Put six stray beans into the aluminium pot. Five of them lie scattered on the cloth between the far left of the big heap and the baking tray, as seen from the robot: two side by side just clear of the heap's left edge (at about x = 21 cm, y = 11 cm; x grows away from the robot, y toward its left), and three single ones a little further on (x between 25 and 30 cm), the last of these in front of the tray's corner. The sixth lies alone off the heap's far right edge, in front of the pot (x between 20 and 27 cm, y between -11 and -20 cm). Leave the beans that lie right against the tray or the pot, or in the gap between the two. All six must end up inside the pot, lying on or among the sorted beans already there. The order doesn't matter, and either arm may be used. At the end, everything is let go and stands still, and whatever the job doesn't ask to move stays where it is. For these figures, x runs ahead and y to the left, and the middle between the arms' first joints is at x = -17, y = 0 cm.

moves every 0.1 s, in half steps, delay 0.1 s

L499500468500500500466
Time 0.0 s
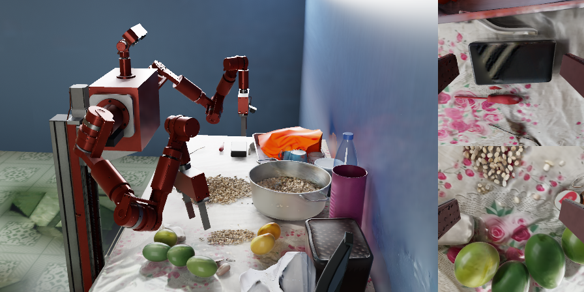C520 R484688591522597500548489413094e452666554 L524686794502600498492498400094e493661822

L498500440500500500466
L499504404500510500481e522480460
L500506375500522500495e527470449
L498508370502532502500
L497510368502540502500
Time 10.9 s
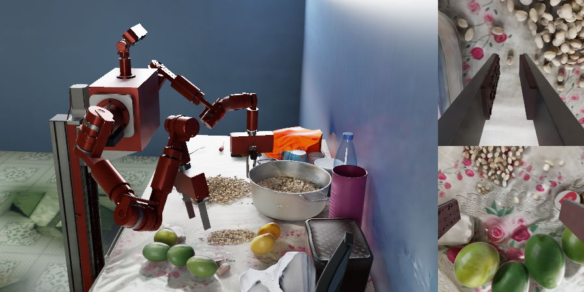C520 R484688591523597500548489413094e452666554 L528706718500600501401500484017e498651772

hold
L500506500
L498512500
L498514500
L500514498
L500510500
L500506500
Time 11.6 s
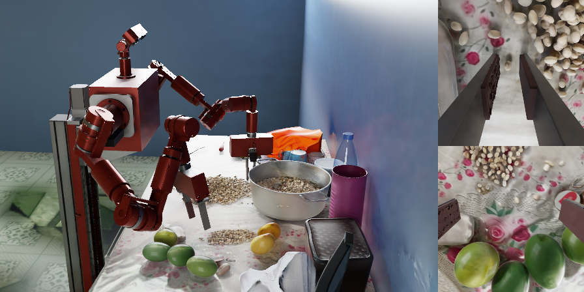C520 R484688591523597500548489413094e452666554 L528708717500600500401500484017e498652772

L500502500500500498483
L500500500500500498483
L498502500500500500495
L500500500500500500495
L500500500500500500495
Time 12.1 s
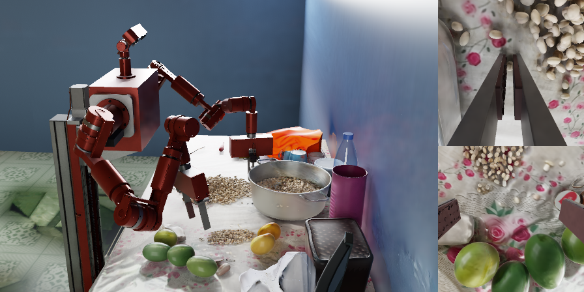C520 R484688591523597500548489413094e452666554 L528709717501600500401501484005e498652773

hold
L502468498498498500495
L502438496498498498495
L510402483485494487495
L517378470474490478495
L532380453471490475495
L542392434471490475495
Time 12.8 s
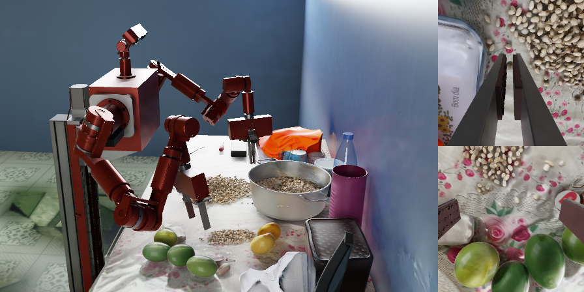C520 R484688591523597500548489413094e452666554 L531687712511599488403508478005e500647773

L552424411469488475495
L560450392469488475495
L560502392474490476495
L558542396476492478495
L541568424485496489495
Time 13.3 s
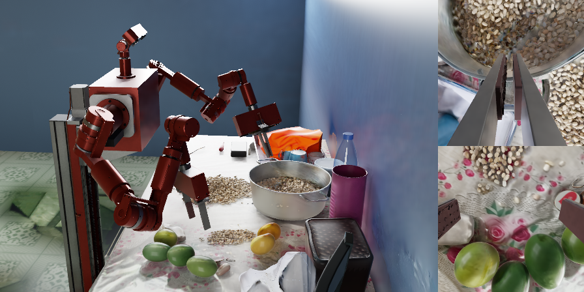C520 R484688591523597500548489413094e452666554 L546675687535586464409522464005e498644767

L525578449
L514560475
L505540489
L502520496500500498515
L500506498502500500515
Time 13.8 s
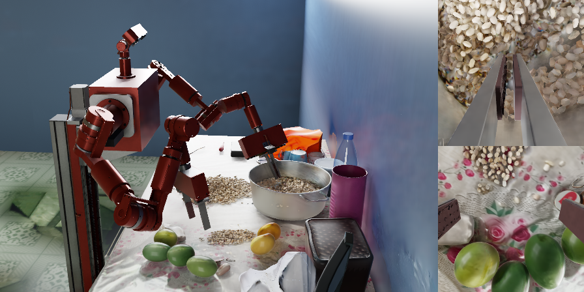C520 R484688591523597500548489413094e452666554 L551690677538584461410523462009e495650763

L502500500500500500507e504490502
hold
hold
hold
hold
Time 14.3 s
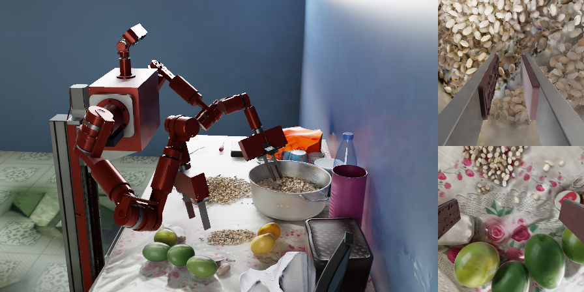C520 R484688591523597500548489413094e452666554 L551691677538584461410523462019e495649764

L495470509
L492440517
L478418544507502507500
L465408570515506513500
L452432591520510516500
L442466606522512522500
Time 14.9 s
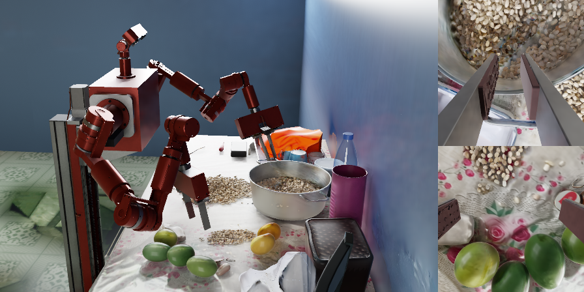C520 R484688591523597500548489413094e452666554 L544673688531589467408520467019e499641767

L446518608522512522500
L451558597522512522500
L465600570524510524500
L476620542524510522500
L488612519518508516500
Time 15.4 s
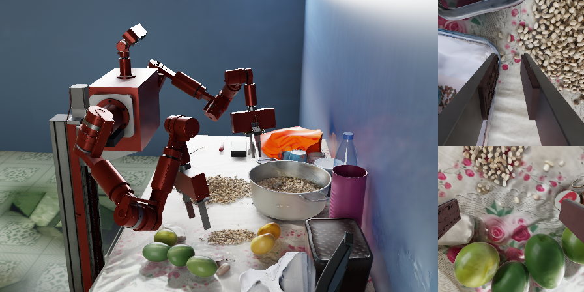C520 R484688591523597500548489413094e452666554 L533686712509598485402506480019e501643775

L496596504511506511500
L500566498505502506500
L502542496
L502520498
L500506498
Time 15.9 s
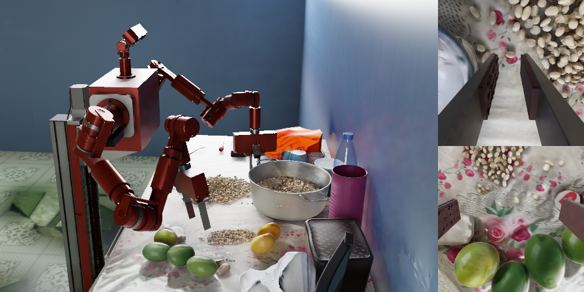C520 R484688591523597500548489413094e452666554 L532705713501600492401500483019e499650774

hold
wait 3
L500506500
L500514500
L500514502
L500514502
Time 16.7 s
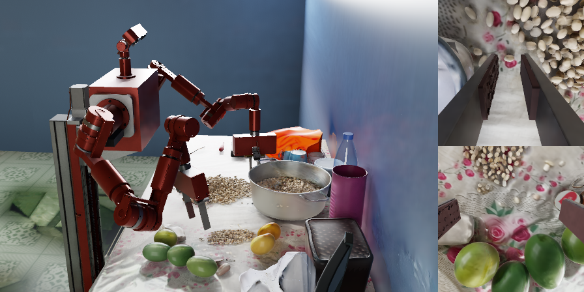C520 R484688591523597500548489413094e452666554 L532707712501600491401500483019e499651773

L500510500
L500506500
L500504500500500500480
L500502500500500500480
L500500500500500500492
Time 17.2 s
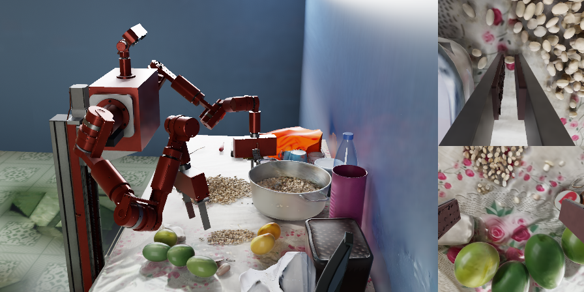C520 R484688591523597500548489413094e452666554 L532709712502600492401501483009e498652774

L500500500500500500492
L500502500500500500492
hold
L498468502
L495438507498500498492
L502400498487494487492
L509378493478488478492
L527378471476488476492
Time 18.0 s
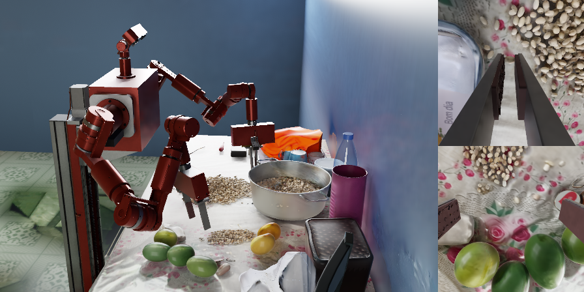C520 R484688591523597500548489413094e452666554 L532693712508599485402505481009e500648775

L539390450478488478492
L557422424478488476492
L571456405476488476492
L573508403478490478492
L569546407480490480492
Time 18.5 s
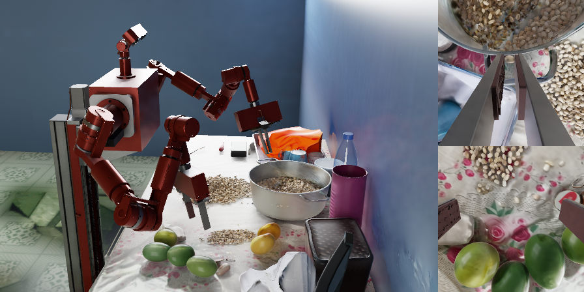C520 R484688591523597500548489413094e452666554 L546673694531589466408520467009e500642772

L550568431489494489492
L534574453
L519556472
L509536485
L503518494500500500517
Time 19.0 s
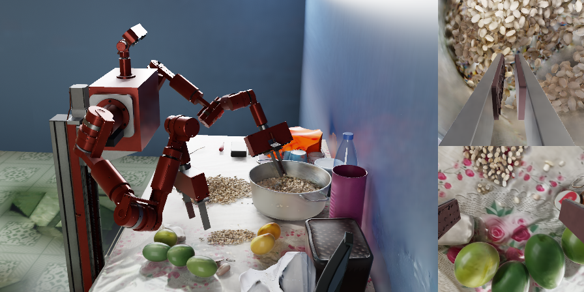C520 R484688591523597500548489413094e452666554 L556689680538584462411523461009e496647765

L500506498500500500517
L500500500500500500508
hold
hold
hold
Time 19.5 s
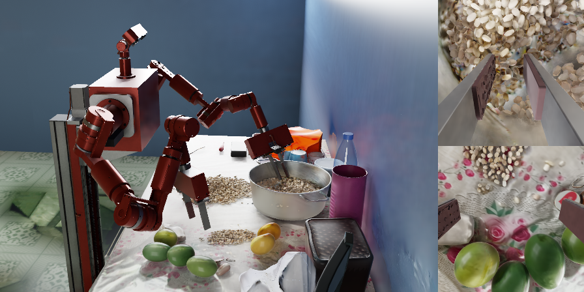C520 R484688591523597500548489413094e452666554 L557691680538584462411523461025e496647765

L496470502
L495442507
L473424531506508503500
L451412551513514507500
L433438573519520510500
L420470586525526514500
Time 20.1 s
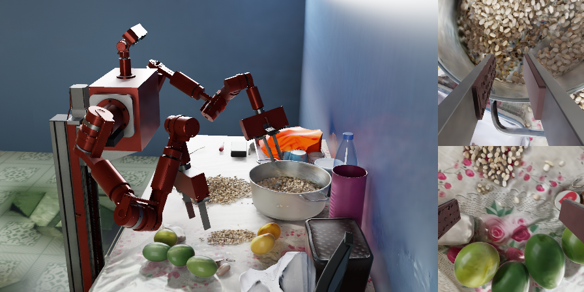C520 R484688591523597500548489413094e452666554 L548674688532588465407522470025e499640767

L418508590528526515500
L418530586528526515500
L424556584528528517500
L429570577528528517500
L436584568528526515500
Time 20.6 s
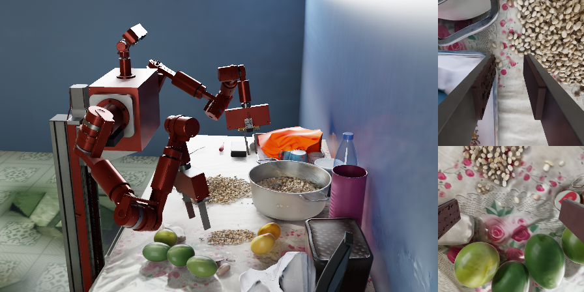C520 R484688591523597500548489413094e452666554 L527680710512598483401512499025e501643776

L442592562528528515500
L452588549519520512500
L463580538511510507500e479568512
L478556522504504504500e478558506
L485538513
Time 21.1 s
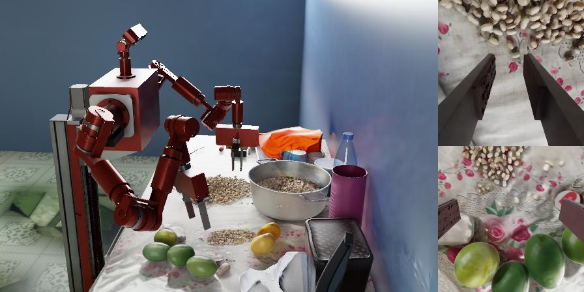C520 R484688591523597500548489413094e452666554 L514702724500600500402500518025e499655780

L495518507
L498506502
hold
hold
L502506502
L504512504
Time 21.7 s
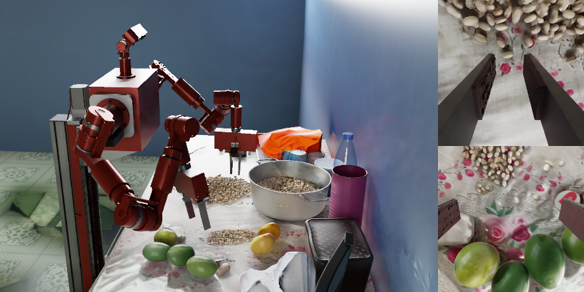C520 R484688591523597500548489413094e452666554 L513706725500600500402500519025e497660781

L502514504
L500514500e489520493
L500510498e487520487
L497506494
L498502498500500500475
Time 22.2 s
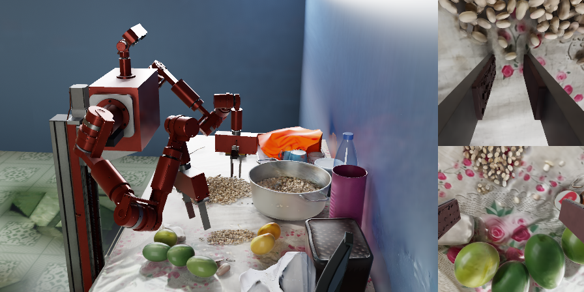C520 R484688591523597500548489413094e452666554 L514709725500600500402500519025e495663781

L498502500500500500475
L500502500500500500491
L500500500500500500491
L500500500500500500491
hold
L507474491
L512446481
L525418463487486491491
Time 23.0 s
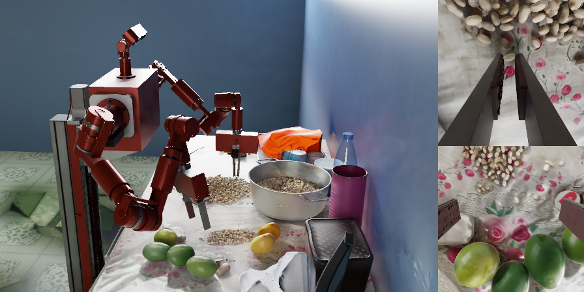C520 R484688591523597500548489413094e452666554 L515706724500600500402500518009e496661779

L535398448474474484491
L544398439472472483491
L548404433472472483491
L553418423472472485491e513448485
L560428414470472483491e511450485
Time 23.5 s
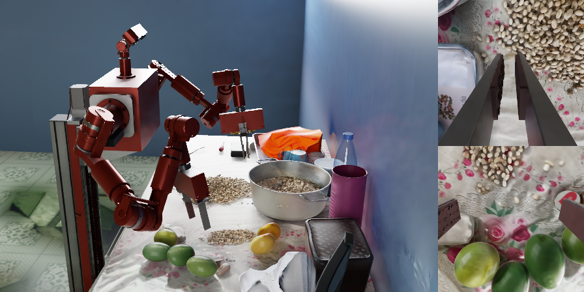C520 R484688591523597500548489413094e452666554 L525681708515597480401514493009e498650772

L568454409472472483491
L571478403472474483491
L565516407477478486491
L562550412481480488491
L544568435489490493491e486520481
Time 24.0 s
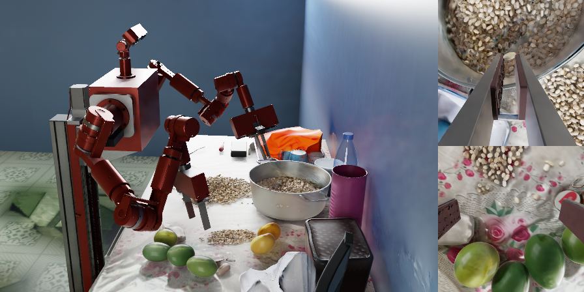C520 R484688591523597500548489413094e452666554 L543676684536586463409523465009e497646766

L526574457e491512489
L516556478
L507538489
L504518496500500500514
L500506500500500500508
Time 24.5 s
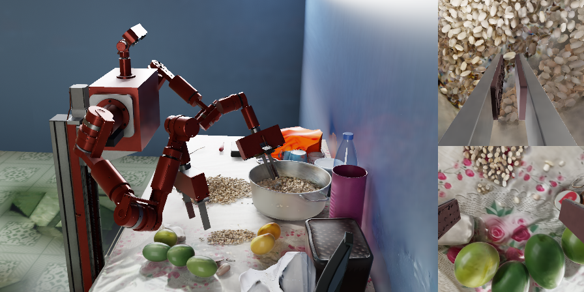C520 R484688591523597500548489413094e452666554 L549690675538584461411523462012e494650763

hold
hold
hold
hold
L498472502
L497444506
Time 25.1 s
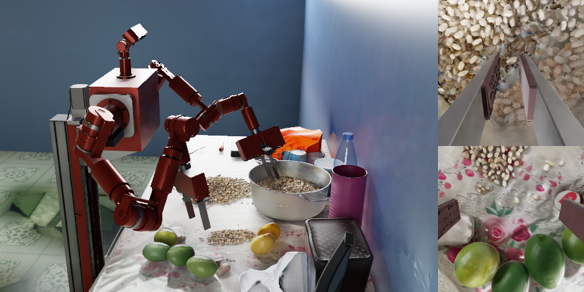C520 R484688591523597500548489413094e452666554 L549689675538584461410523462017e495649763

L481422530505500506500
L461412550511500511500
L445436572518500516500
L434468589520500520500
L433508595522500522500
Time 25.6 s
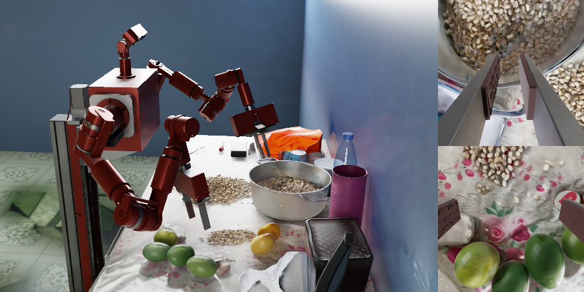C520 R484688591523597500548489413094e452666554 L539672688530591470408519465017e498640764

L433532593522500522500
L436556587522500522500
L443570576522500522500e503536532
L448586569522500522500e499540528
L454592563522500522500
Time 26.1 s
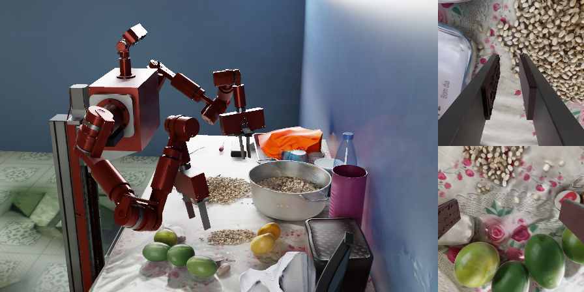C520 R484688591523597500548489413094e452666554 L522685710511599490406507467017e499646771

L463588550516500517500
L471578537509500509500
L482556524504498504500
L489538515
L495518507
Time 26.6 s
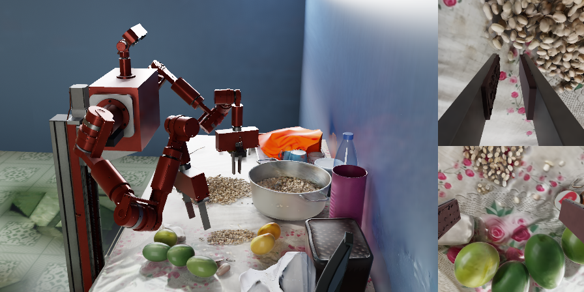C520 R484688591523597500548489413094e452666554 L514704721500600500406500467017e497658777

L500504502
L502500498
L500500500
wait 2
L500506498
L498514498
L498514500
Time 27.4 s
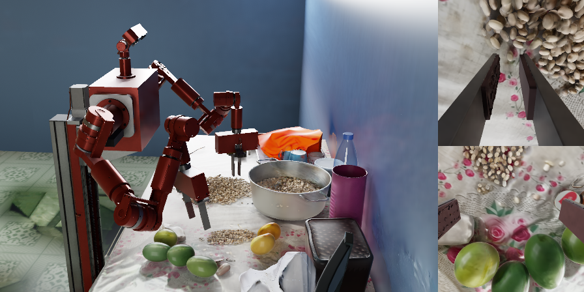C520 R484688591523597500548489413094e452666554 L514706721500600500406500467017e496660778

L500514502
L500510500
L500506500e491512493
L500502500500502500483e491512491
L498502500500500500483
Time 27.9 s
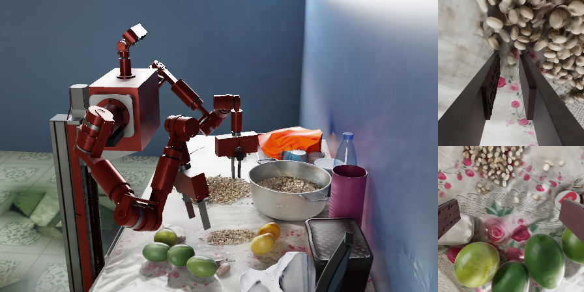C520 R484688591523597500548489413094e452666554 L514709721501600500406501467011e495662778

hold
hold
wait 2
L502470498
L504440496
L514408481489500489496
